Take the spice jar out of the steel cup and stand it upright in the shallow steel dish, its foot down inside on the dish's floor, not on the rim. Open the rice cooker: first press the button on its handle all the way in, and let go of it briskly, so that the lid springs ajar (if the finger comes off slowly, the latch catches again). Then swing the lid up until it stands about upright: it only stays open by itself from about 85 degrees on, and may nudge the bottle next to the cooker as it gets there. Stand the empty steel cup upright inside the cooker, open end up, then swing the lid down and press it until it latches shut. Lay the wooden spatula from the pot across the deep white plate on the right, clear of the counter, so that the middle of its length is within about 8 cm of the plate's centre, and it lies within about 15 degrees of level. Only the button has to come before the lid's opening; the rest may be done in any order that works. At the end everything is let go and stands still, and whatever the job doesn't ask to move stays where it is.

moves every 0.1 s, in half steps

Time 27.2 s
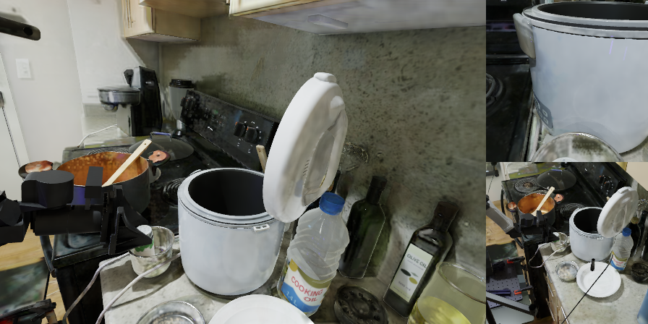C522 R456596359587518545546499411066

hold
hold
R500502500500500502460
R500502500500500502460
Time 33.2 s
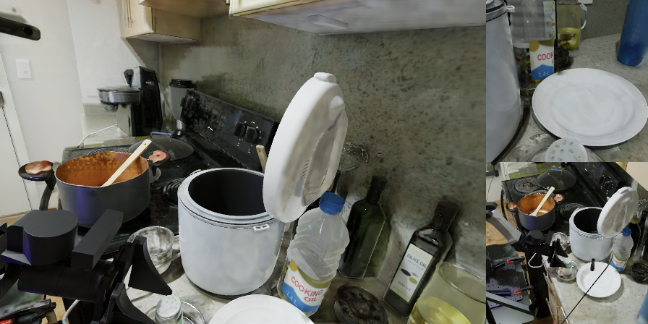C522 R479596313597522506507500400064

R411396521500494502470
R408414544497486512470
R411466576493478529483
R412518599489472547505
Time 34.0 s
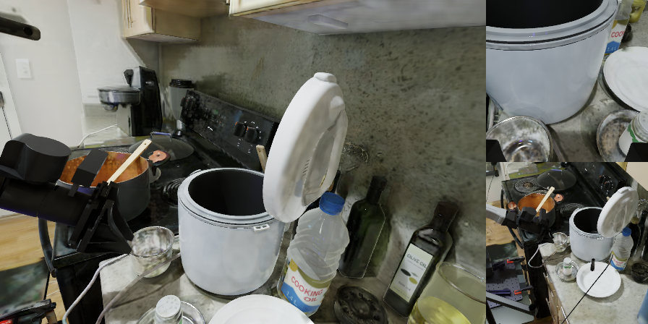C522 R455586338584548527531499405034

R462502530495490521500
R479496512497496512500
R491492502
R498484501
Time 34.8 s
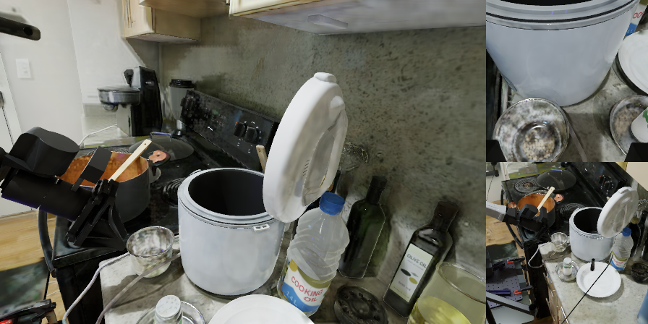C522 R451588341578555528534499406034

R503486503
R500490500
R500492500
R500494500
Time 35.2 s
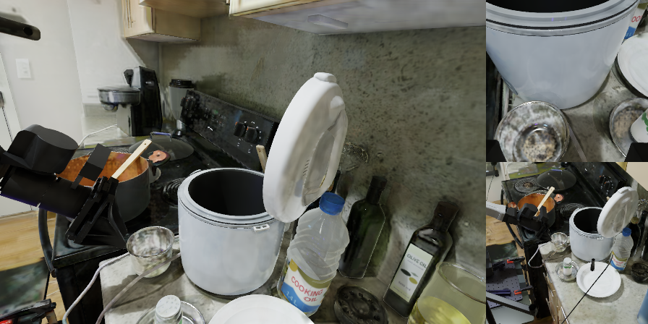C522 R451586341579554528534499406034

hold
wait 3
R517510506
R534518512
R561532522
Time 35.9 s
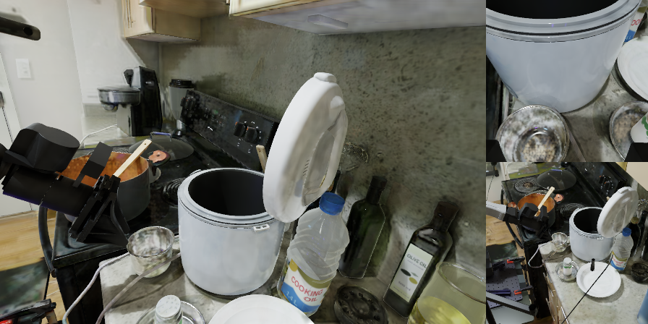C522 R454586342579554528534500406034

R580548529
R578558528
R568556526
R549550518
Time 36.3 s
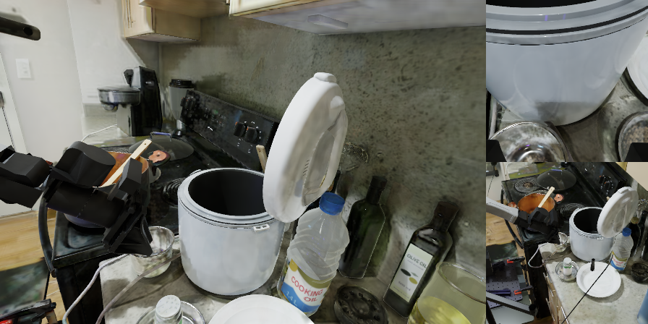C522 R463595345578557528534500406034

R536544512
R524544510501500494500
R515550506
R507548504
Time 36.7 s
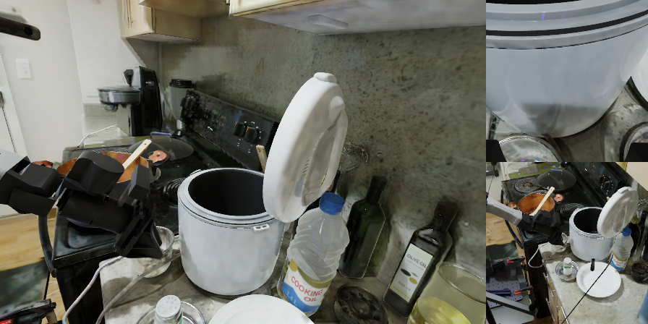C522 R467598346580553528534500406034

R500548500
R498540500
R496534499
R494536499
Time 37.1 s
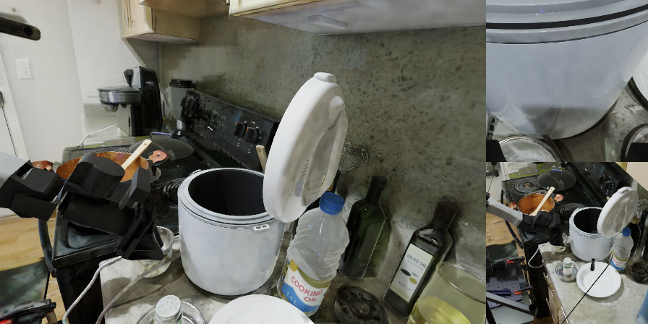C522 R468599347580552529534500406034

R494538499
R494536499
R496524499
R498508500
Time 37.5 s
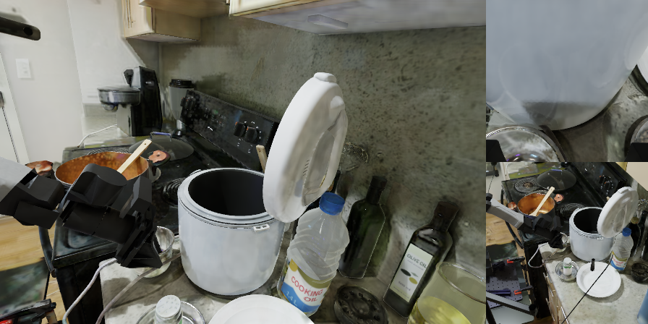C522 R467604346578555528534500406034

R501496502
R501494502
R500496500
hold
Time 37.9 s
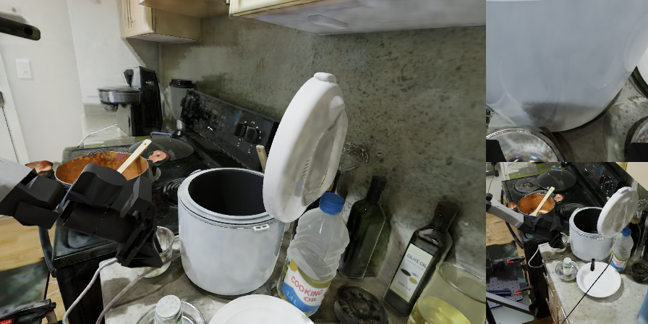C522 R467604346579555528534500406034

hold
R498498500500500500466
R498498500500500500466
R500496500500500500480
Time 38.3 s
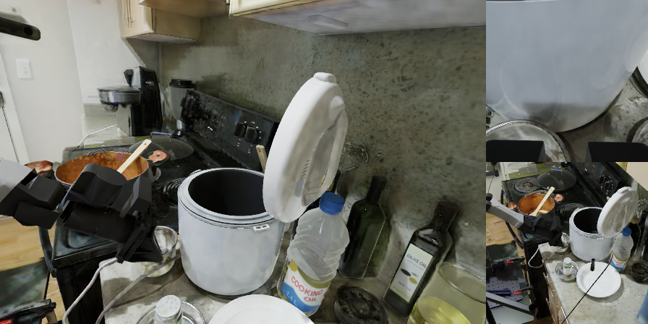C522 R467604347579554529534500406004

hold
hold
hold
R491474496500500498496
R485450493501500496496
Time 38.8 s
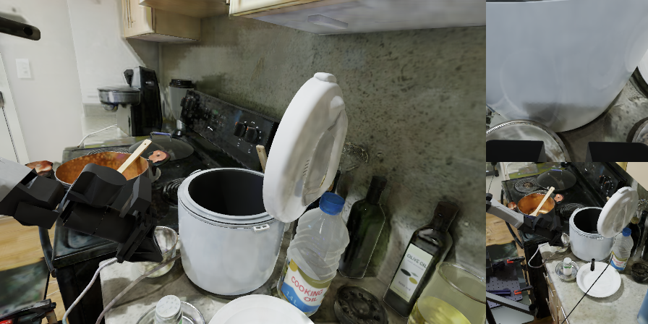C522 R467603347579554529534500406004

R474406488504500491496
R466368486506500485496
R470344487506500481497
R474336488506500481497
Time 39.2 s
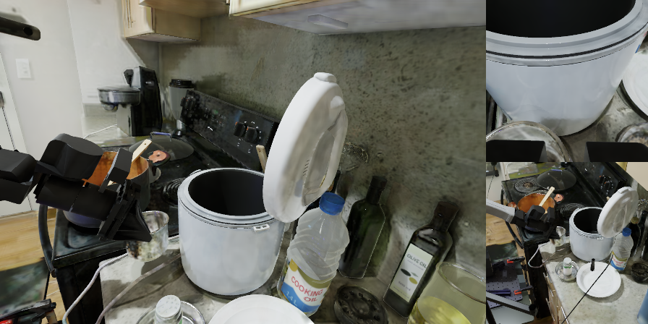C522 R462585345582548530534500406004

R488340491506500481497
R497338493506500481497
R499338494506500481497
R499336496506500481497
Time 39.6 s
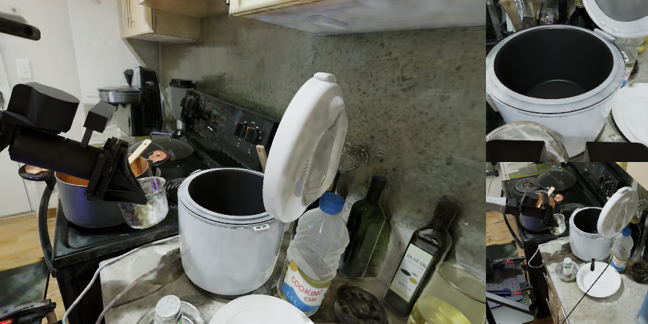C522 R462562345587539531534500406004

R508336500507500479497
R518338502507500479497
R554366515506500481497
R588402527506500485497
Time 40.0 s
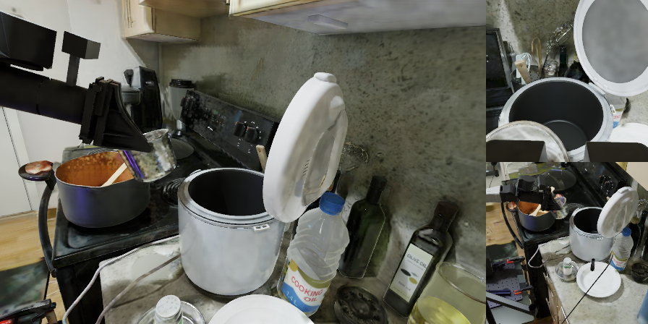C522 R467535346591524533534500406004

R620466540
R631514545
R633532545499500504497
R631522545
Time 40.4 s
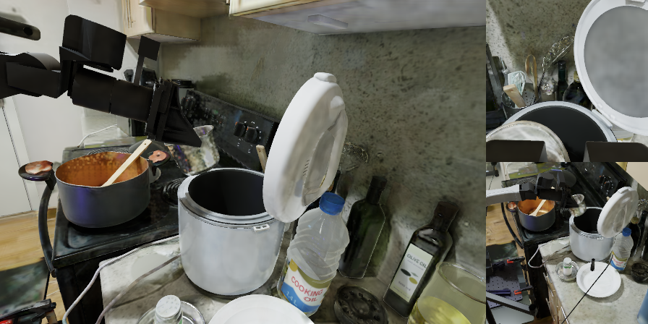C522 R488537354591526533534500406004

R608502537
R587486530502500492497
R544482514501500494497
R516484504
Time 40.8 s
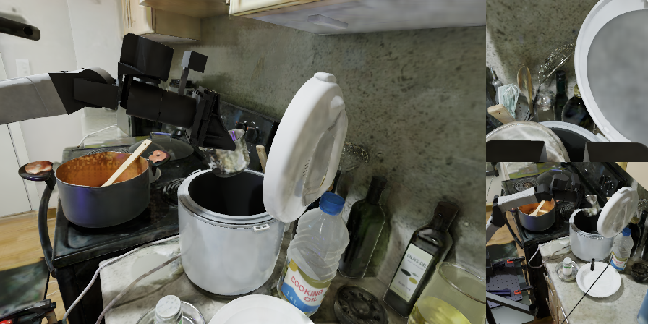C522 R502538359591523533534500406004

R501490496
R501488496
R503484497
R504482499
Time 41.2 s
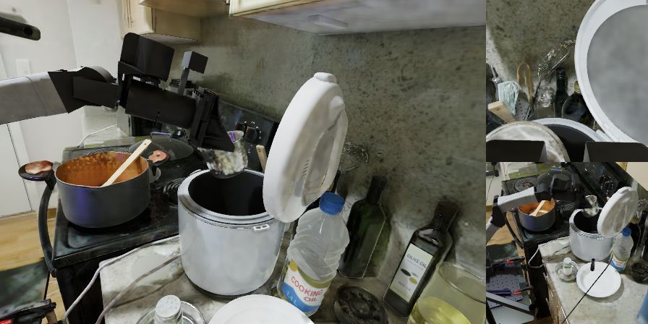C522 R501538359591525533534500406004

R504484501
R506496501
R506508499
R506508501
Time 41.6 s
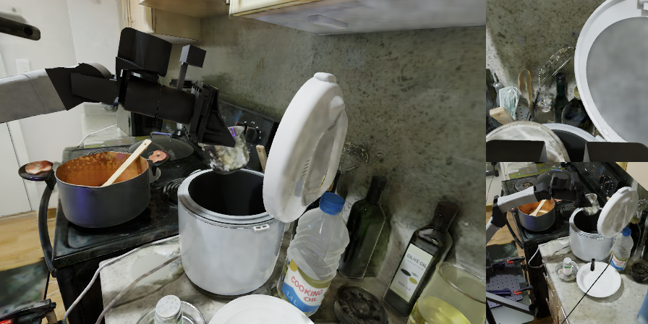C522 R502537359592523533534500406003

R504504499
hold
R500494498
R500494498
R500494498
R500494498
R500494498
R505518503498500501497
R513542507495500505497
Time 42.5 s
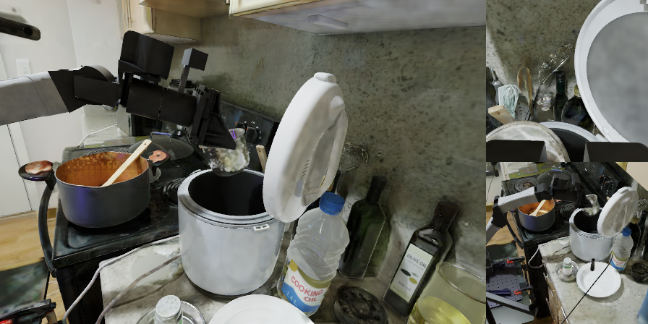C522 R502538359591524533534499406003

R525586514489498512497
R538628523485496519497
R541658528482494525497
R534662528480494524497
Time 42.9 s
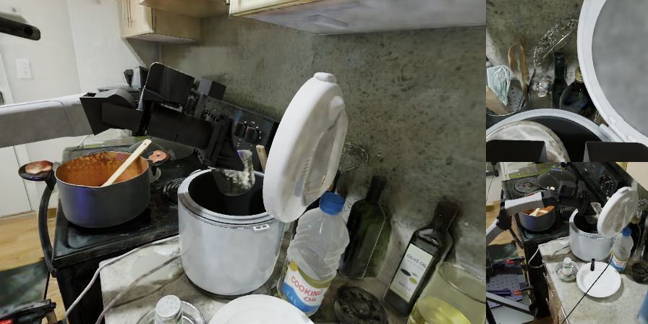C522 R508554361589532532535496406003

R517644524477492521497
R505616522476492517497
R496596519474488515497
R489596520472486516497
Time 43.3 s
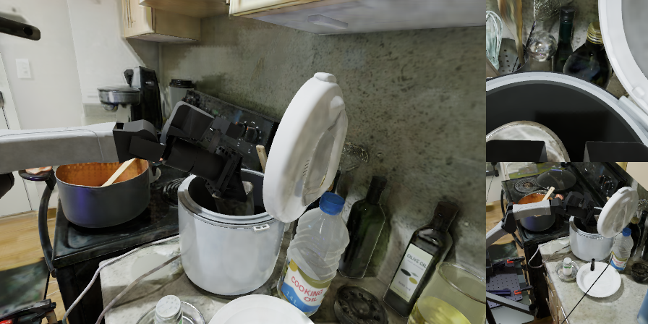C522 R511572363585542532540489409003

R489588514474488516497
R488578509478492515497
R486566507484494515497
R485558505489496514497
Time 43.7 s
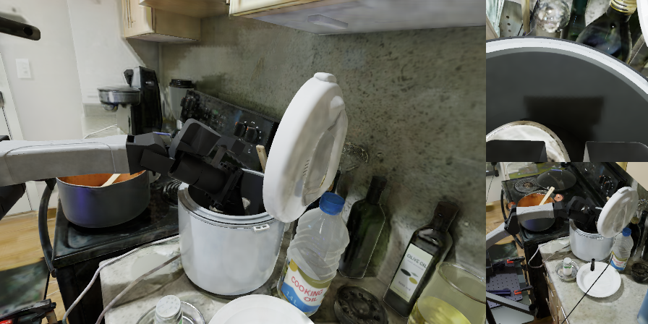C522 R511582364581550531544483412003

R487540505491498510497
R488532506494498509497
R488532506494498509497
R488530506494498509497
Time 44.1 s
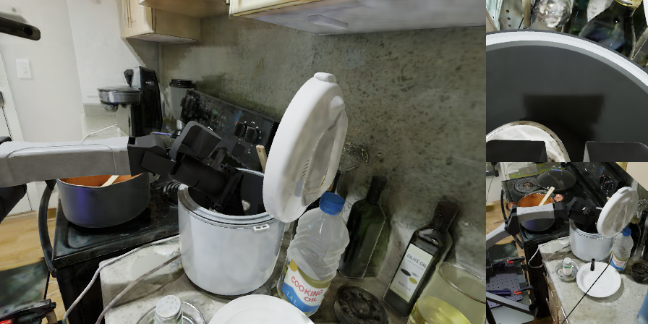C522 R511583364580551531545483412003

R488528506494500507497
R488522507496500507497
R488520506497500505497
R491518504497500505497
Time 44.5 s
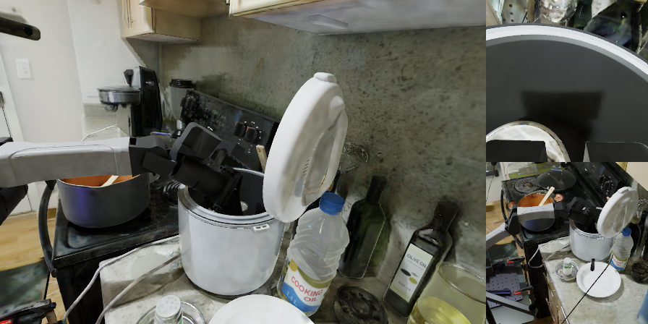C522 R510585365579553531546482413003

R494516499
R499506496
R499502496
R499502496
R499504496
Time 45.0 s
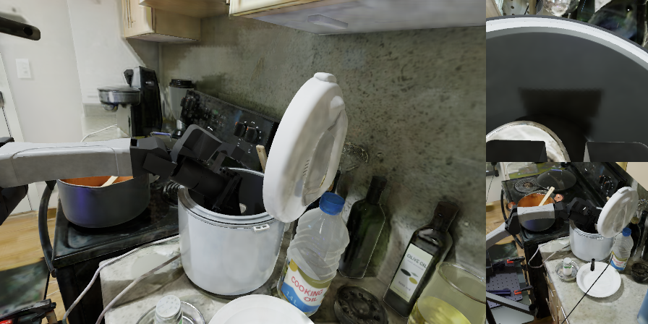C522 R509586365579554530546482413003

R499502496
hold
hold
hold
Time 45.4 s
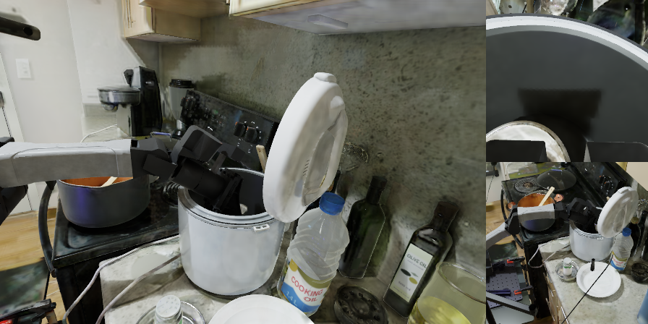C522 R510587365579553530545482413004

hold
hold
hold
R496500501500498502529
R496500501500498502529
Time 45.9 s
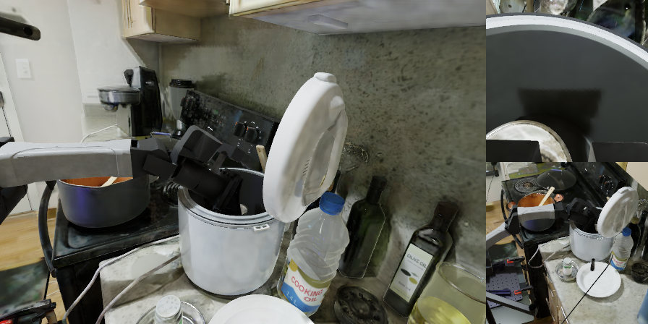C522 R509587365579554529545482413018

R498500500500500502524
R502492500
R503488503
R505488505
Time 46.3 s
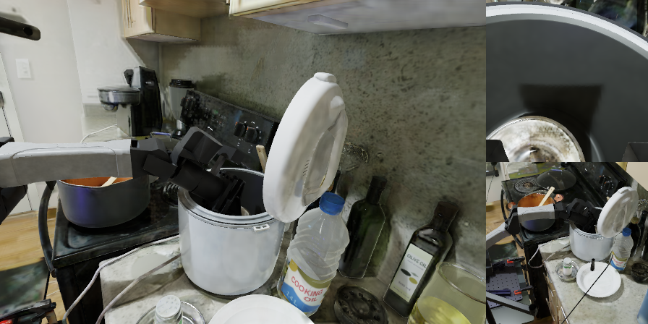C522 R509588364578556529545482413032

R505488505
R507492506
R505478503508502494500
R506454501514504491500
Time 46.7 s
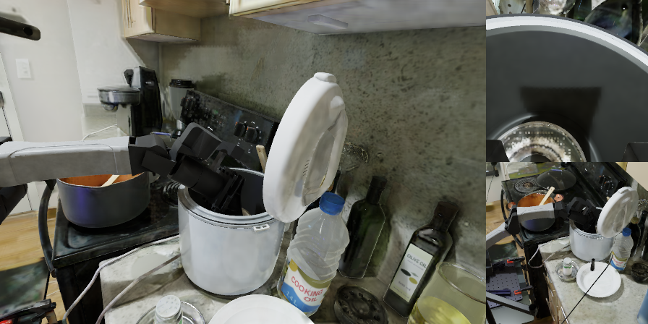C522 R509586364579554529545482412032

R505416497524508485500
R501376494532512479500
R490332491538512468500
R485296486545514457500
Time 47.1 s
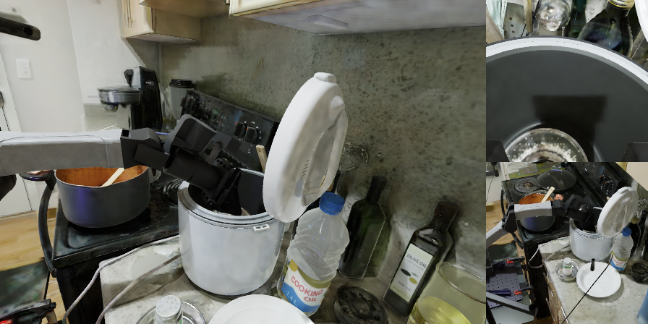C522 R507578365581549532541490409032

R465286475545512449540
R452290468544510444540
R432316458538506443529
R423336451532504442507
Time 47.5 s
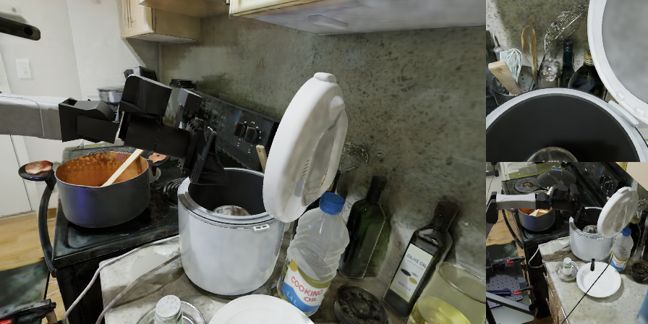C522 R496553360590527535537498407074

R448364422528500441500
R477380396526498442500
R521406372525498446500
R546436361521496455500
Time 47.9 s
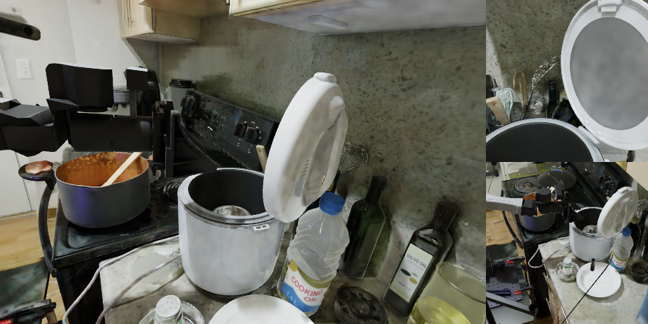C522 R493540343594502535535500406074

R556454371517490461500
R557470386514486464500
R550488415511484472500
R543490436510484476500
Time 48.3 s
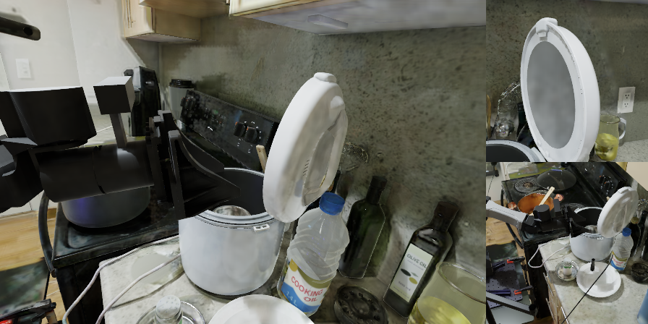C522 R503539321593487535535501406074

R521478470506486481500
R504462493504490481500
R494458509502492484500
R494464509501494486500
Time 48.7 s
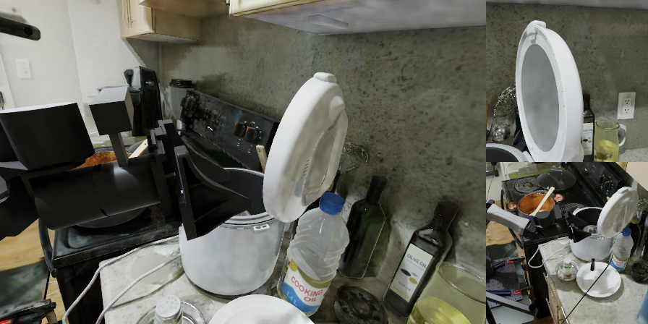C522 R505538317591483538539501408074

R496472507502496490500
R497476503502498490500
R498480501502500492500
R500486502
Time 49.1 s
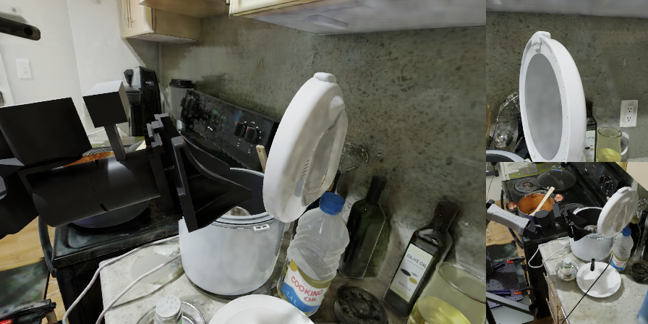C522 R505535318590479539540501408074

R500494502
hold
hold
hold
